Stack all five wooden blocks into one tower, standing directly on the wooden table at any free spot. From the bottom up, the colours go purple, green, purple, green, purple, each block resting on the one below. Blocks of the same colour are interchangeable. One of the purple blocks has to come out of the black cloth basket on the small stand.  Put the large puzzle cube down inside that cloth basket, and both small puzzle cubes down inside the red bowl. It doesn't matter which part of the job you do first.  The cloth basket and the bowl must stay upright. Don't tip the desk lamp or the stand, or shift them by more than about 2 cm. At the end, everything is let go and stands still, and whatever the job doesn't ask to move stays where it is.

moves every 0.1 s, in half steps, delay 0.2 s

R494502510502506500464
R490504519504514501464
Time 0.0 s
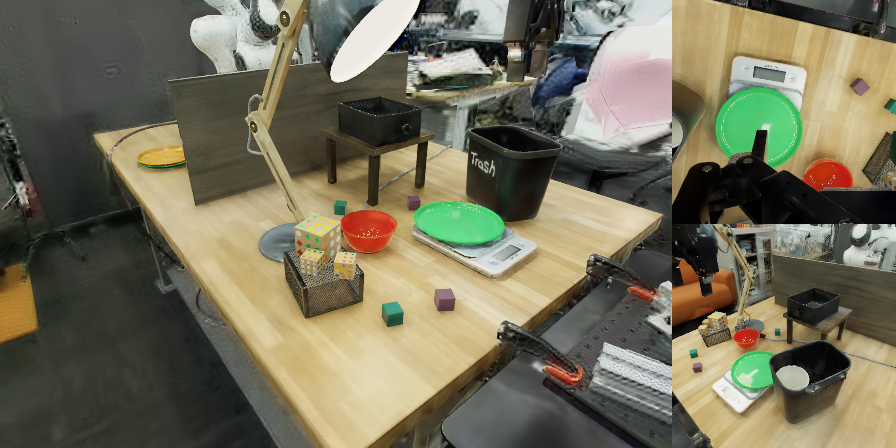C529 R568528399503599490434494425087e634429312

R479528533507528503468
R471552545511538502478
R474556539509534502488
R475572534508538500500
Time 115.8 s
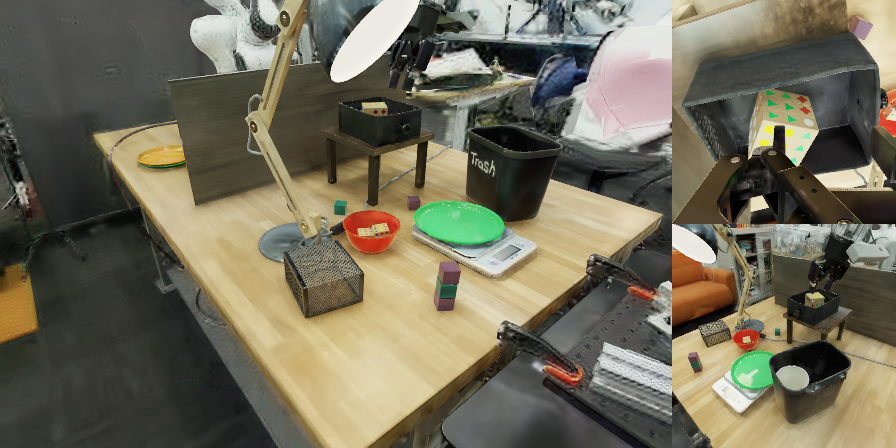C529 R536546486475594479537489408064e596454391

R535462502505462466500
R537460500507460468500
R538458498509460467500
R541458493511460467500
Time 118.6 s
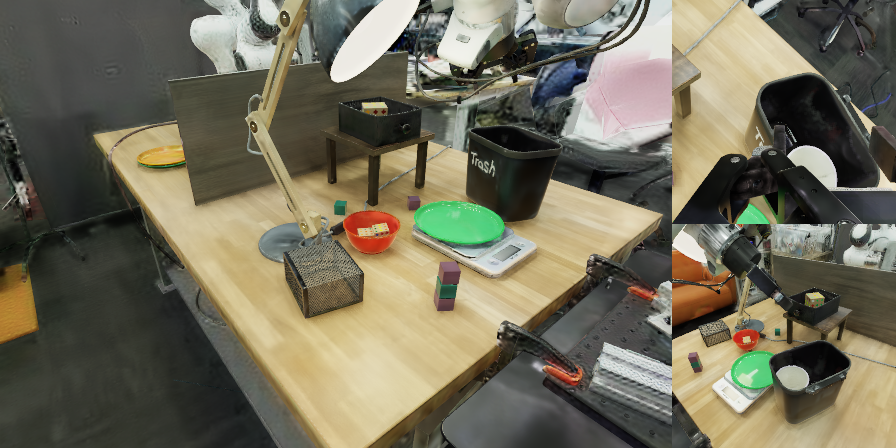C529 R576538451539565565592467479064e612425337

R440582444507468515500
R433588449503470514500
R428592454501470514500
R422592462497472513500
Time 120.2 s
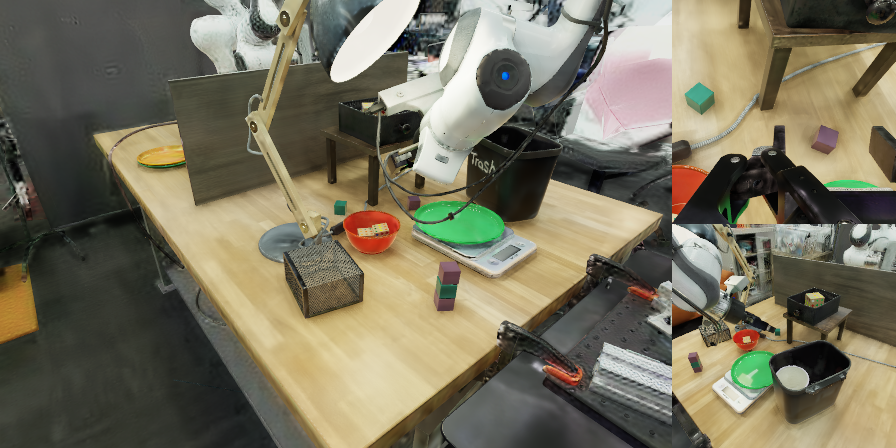C529 R535576443484562577592480535064e590436364

R411570503466480505500
R415568506466482505500
R436554500472486504500
R444550498472486502500
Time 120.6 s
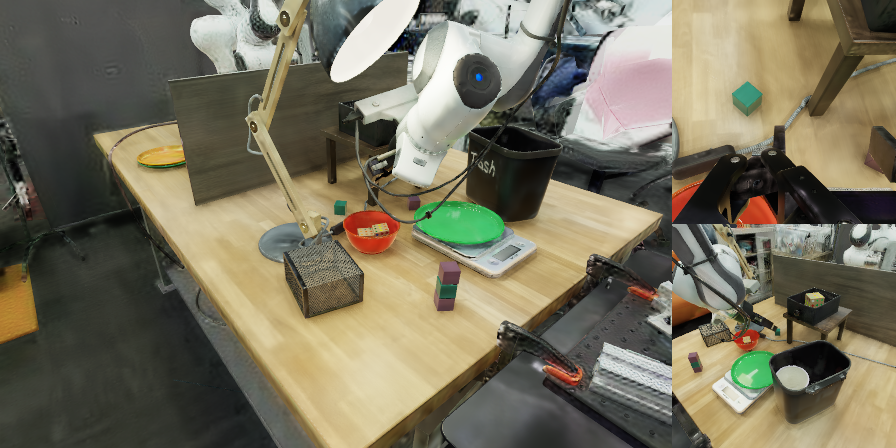C529 R521584447474569567587487548064e585443373

R451544492473486500500
R453538492473486500500
R457534493475488499500
R469530488480490500500
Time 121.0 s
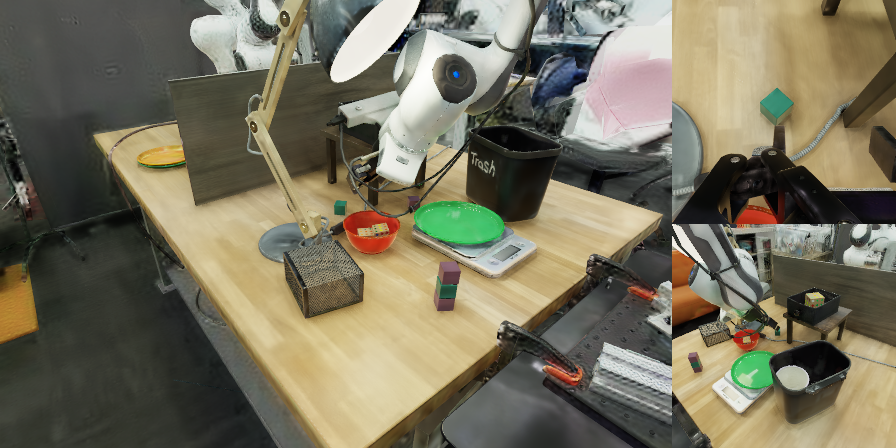C529 R514588449470574561585491552064e582449378

R475526487480492500500
R480524484480494500500
R482522483480494500500
R482520485482496500500
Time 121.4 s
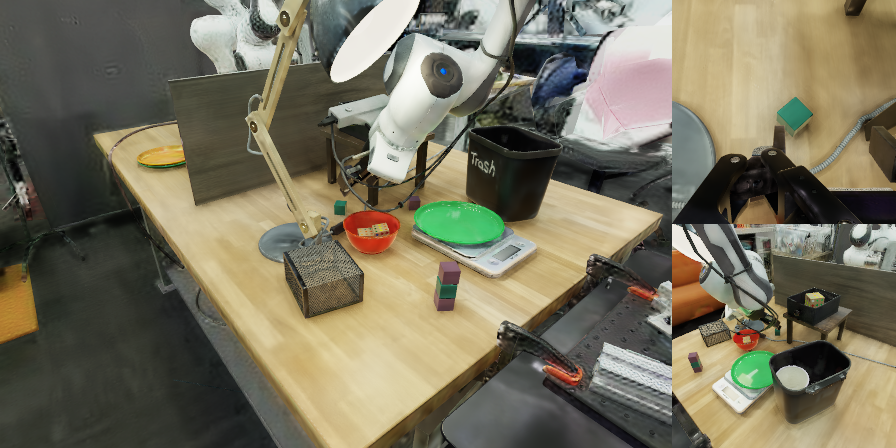C529 R509591451467576556582494556064e580453382

R484520485481496498500
R486520483481496498500
R489518480484496500500
R491514477485496499500
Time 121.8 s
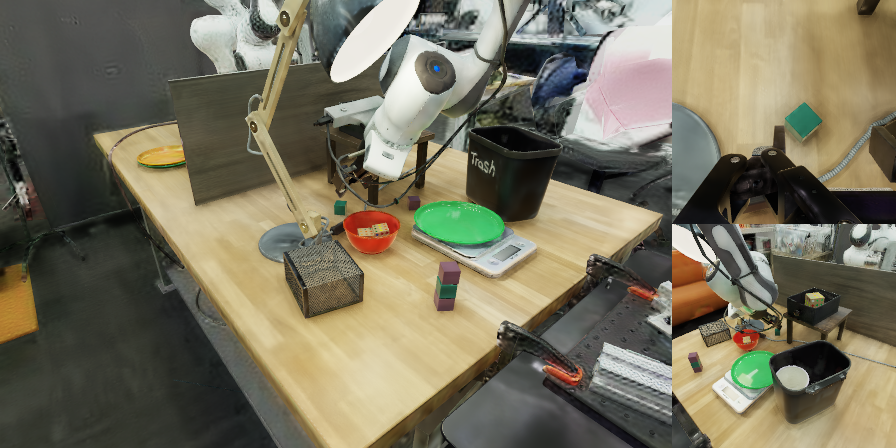C529 R507592452466578552581496558064e579455384

R492512475487498499500
R496510474487498499500
R496508472488498501500
R496508472488498501500
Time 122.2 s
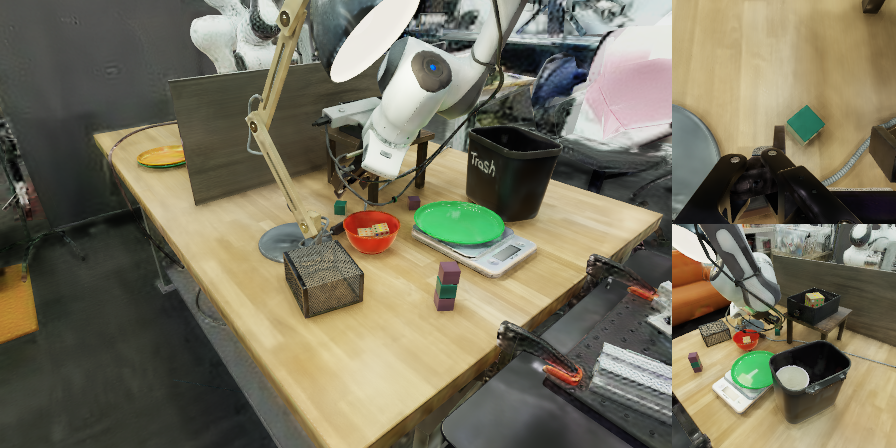C529 R506593453466579551581497559064e579457385

R497506478492500500500
R499504486
R500504492
R501502496
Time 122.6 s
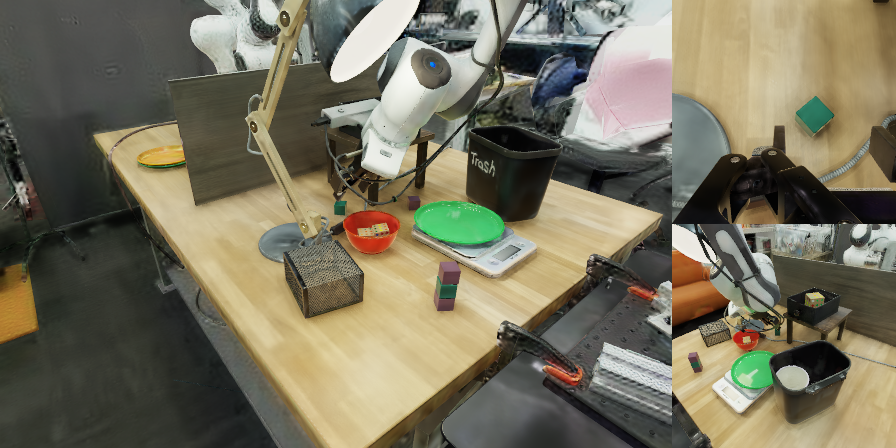C529 R505594451466581547581500559064e578457385

hold
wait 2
R500504502500500500494
R497508505500500500494
R497510505
